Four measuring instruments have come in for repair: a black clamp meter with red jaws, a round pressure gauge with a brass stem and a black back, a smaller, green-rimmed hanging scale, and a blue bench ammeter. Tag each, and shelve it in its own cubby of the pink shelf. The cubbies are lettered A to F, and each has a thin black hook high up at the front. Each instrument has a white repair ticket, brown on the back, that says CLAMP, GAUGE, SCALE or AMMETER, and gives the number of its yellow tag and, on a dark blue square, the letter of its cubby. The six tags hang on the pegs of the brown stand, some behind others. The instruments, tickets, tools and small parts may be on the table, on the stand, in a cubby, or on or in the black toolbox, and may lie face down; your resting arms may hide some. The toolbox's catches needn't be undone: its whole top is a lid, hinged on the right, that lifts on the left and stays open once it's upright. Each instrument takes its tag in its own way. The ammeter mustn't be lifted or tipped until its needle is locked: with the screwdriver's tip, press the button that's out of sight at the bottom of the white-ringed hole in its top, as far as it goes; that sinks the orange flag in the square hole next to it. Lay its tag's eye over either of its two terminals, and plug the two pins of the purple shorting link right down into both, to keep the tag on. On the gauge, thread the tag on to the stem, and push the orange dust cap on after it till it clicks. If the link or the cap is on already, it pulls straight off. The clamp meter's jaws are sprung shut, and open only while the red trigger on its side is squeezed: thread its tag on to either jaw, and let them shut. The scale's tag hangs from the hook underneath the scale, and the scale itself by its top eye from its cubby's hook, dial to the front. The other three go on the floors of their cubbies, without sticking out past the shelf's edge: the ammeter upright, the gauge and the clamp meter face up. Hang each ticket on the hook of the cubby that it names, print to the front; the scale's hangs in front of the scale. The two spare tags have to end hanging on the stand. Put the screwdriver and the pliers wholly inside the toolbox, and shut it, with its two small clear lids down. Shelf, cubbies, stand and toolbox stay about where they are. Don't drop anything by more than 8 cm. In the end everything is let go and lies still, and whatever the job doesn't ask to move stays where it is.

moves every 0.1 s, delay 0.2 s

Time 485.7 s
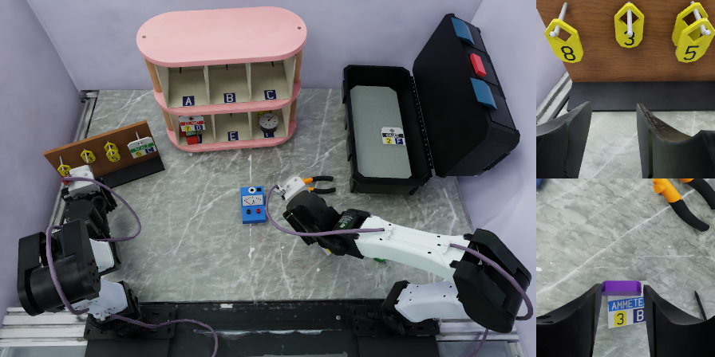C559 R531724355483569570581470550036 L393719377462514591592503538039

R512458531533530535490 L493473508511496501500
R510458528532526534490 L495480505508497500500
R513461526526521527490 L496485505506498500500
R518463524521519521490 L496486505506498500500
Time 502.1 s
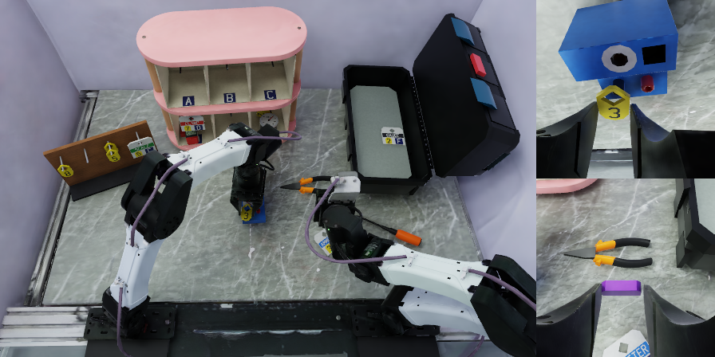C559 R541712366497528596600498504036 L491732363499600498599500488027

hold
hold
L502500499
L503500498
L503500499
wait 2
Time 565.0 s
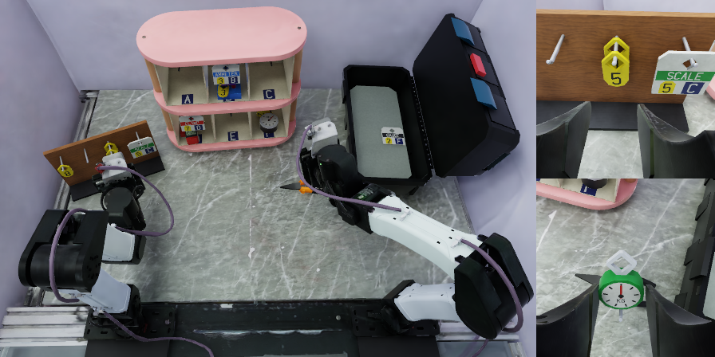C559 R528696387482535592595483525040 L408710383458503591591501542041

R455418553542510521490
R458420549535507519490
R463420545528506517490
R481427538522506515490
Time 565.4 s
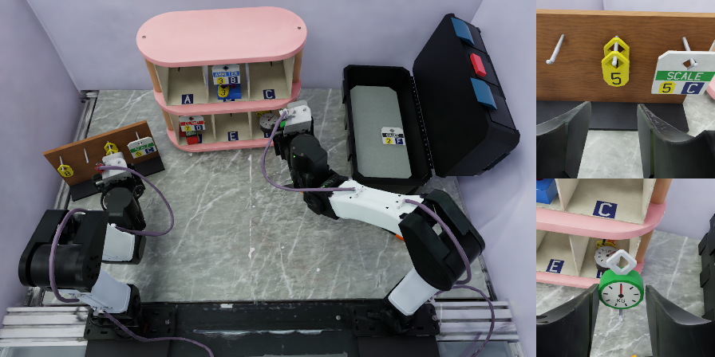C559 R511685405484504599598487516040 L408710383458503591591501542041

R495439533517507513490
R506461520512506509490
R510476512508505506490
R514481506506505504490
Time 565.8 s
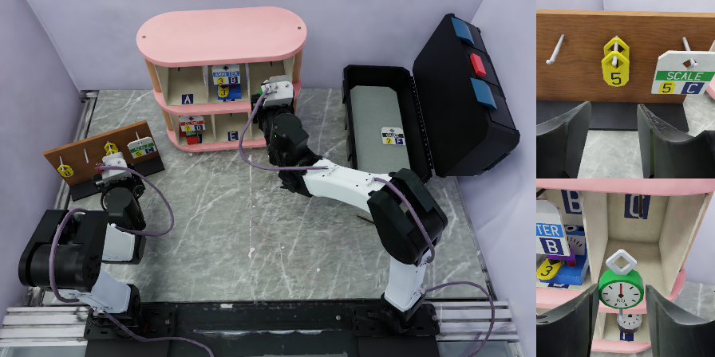C559 R502671416486488598599495514040 L408710383458503591591501542041

R514479505506505504490
R514478504506505505490
R513478504506505505490
R512479503506504505490
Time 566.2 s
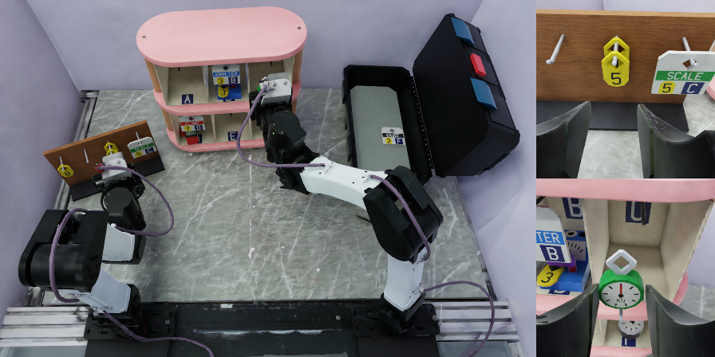C559 R503671416487488598599495513040 L408710383458503591591501542041

R509481502506503504490
R505486500504502503490
R502490499503501502490
R500494498
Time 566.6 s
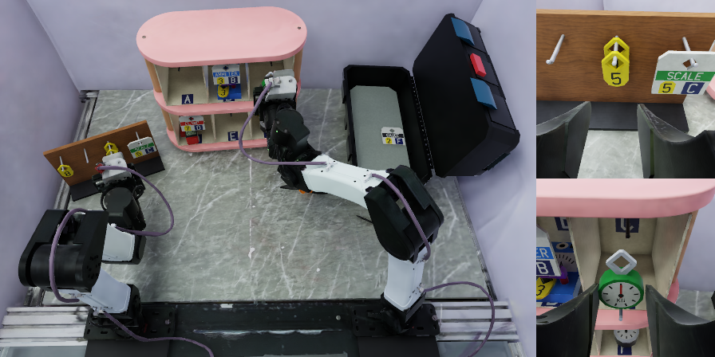C559 R506667417491483598600498509040 L408710383458503591591501542041

R499497498
hold
hold
hold
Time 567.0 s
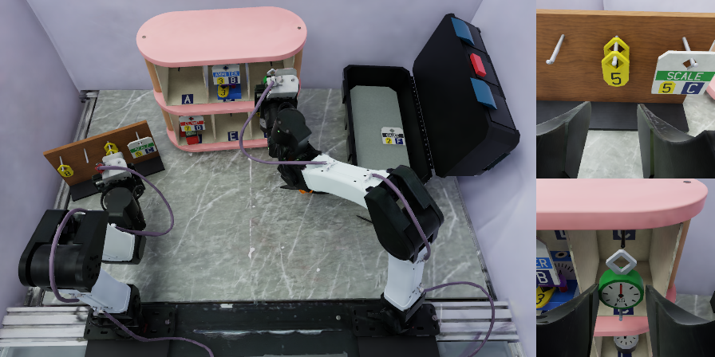C559 R506666417492482598600499508040 L408710383458503591591501542041

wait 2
R499500503
R500500506500500499490
R500499509501500499490
R499501511
R500506513500501498490
R499510515500501497490
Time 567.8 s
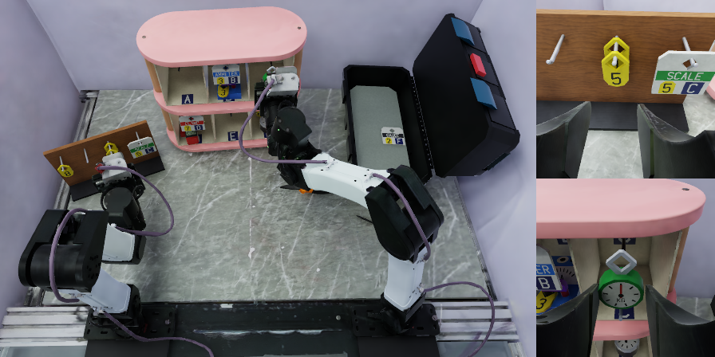C559 R506663418492480598600500508040 L408710383458503591591501542041

R498515513499500496490
R497518511498500496490
R497516508498499497490
R496514507
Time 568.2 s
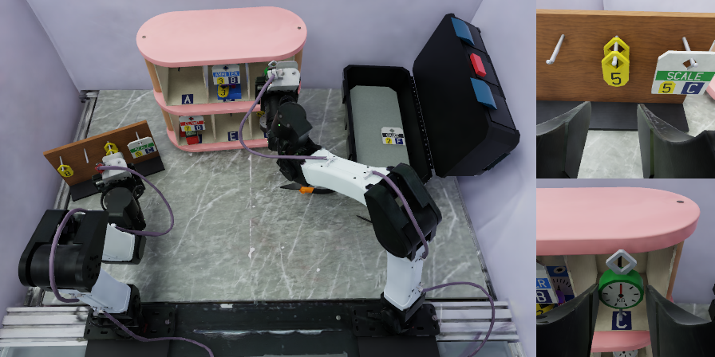C559 R507662420494479598600499506040 L408710383458503591591501542041

R497514507
R497514507
R497513506
R497508504
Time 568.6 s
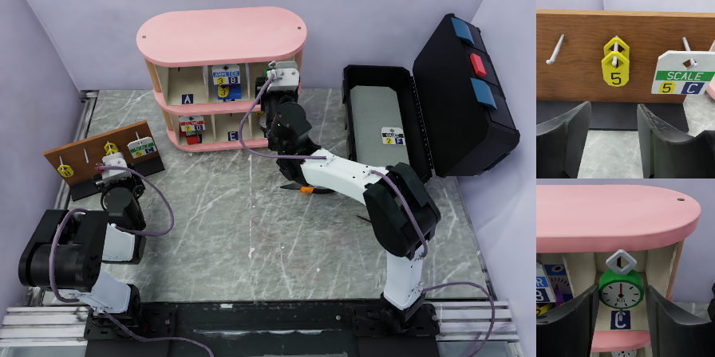C559 R506664421493480598600498506040 L408710383458503591591501542041

R497502501
R498498500
R500497499
hold
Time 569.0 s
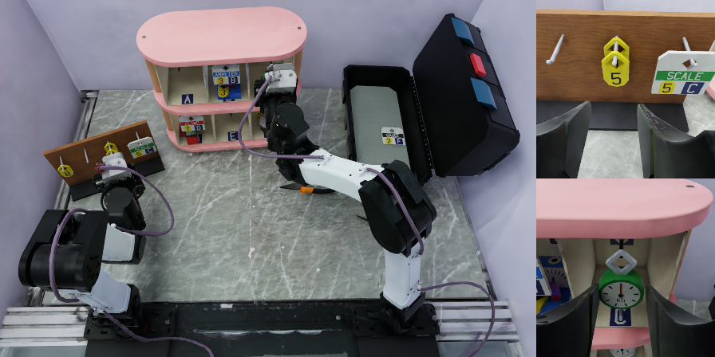C559 R506666422492481598600497507040 L408710383458503591591501542041

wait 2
R500500501
R500500503
R500500507
R499501509
R499504513
R499508514
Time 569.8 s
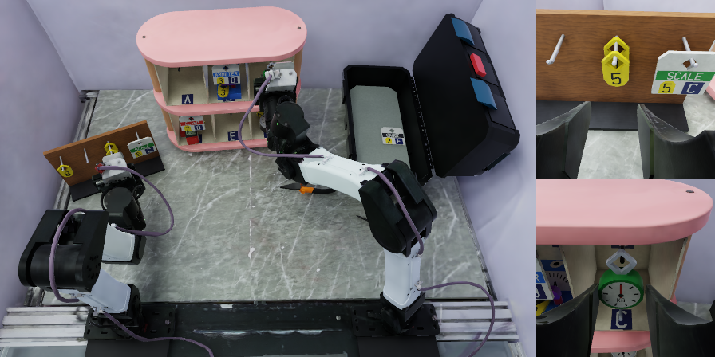C559 R506665423492480598600497507040 L408710383458503591591501542041

R499506511
R499504510
R498504509
R498504510
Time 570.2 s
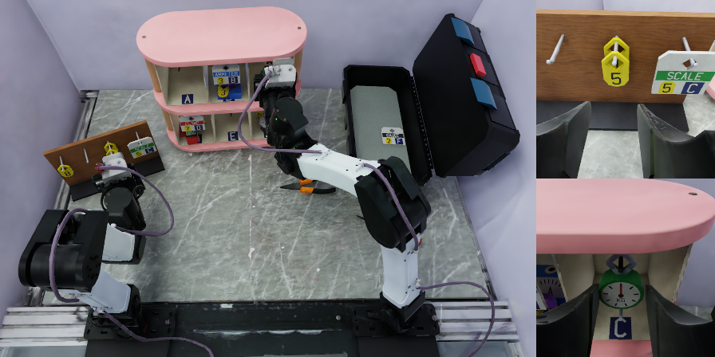C559 R506666426492479598600497507040 L408710383458503591591501542041

R499505509
R499506508
R499508508
R499508508
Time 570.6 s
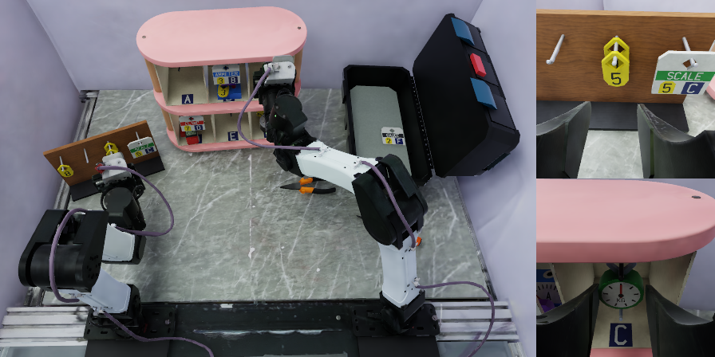C559 R505665429492479597600497507040 L408710383458503591591501542041

R499508506
R499508504
R499507503
R499507502
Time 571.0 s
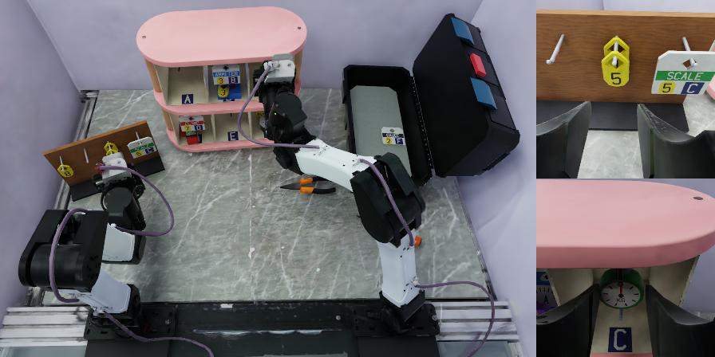C559 R505666430493479597600497507040 L408710383458503591591501542041

R499508502
R500507502
R500505501
R500503501
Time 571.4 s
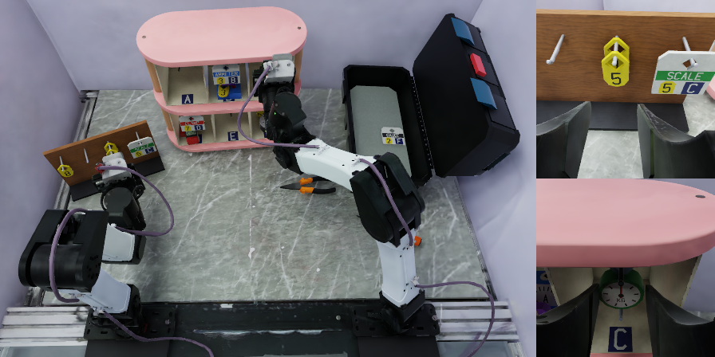C559 R505667430492480598600497507040 L408710383458503591591501542041

hold
hold
hold
hold
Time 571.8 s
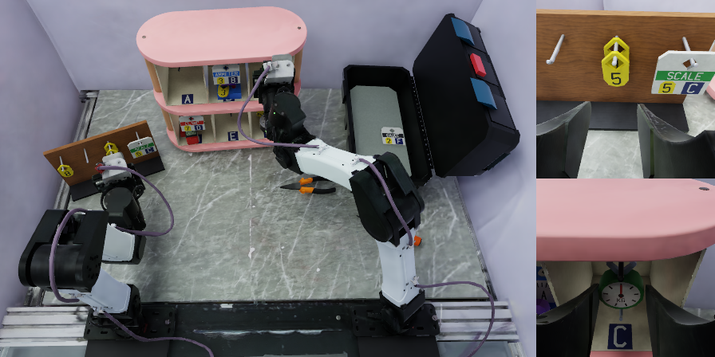C559 R505668430492481598600497507040 L408710383458503591591501542041

R500499500501501500514
R500499500501501500513
R500499500501501500513
R500498499
R501498499
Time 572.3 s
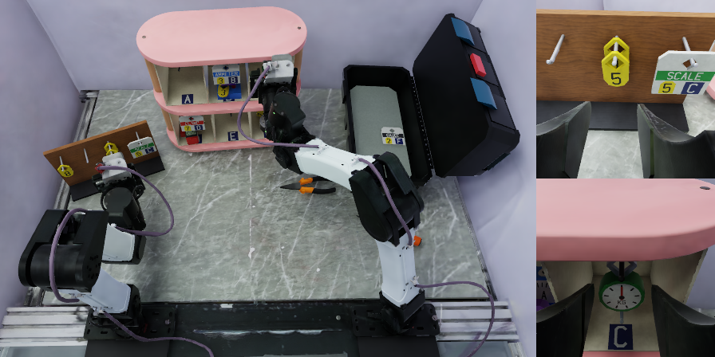C559 R505668431492481598600497507052 L408710383458503591591501542041

R501498499
R501498499
R503496490501501501500
R505495481502502502500
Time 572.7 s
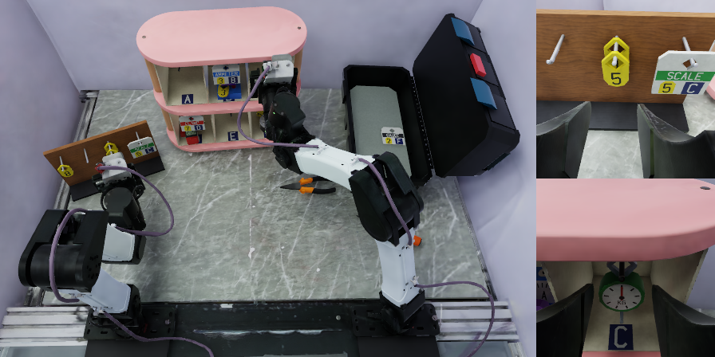C559 R505667431492480598600497507052 L408710383458503591591501542041

R505496482
R506497477
R504490474501500501500
R504488471
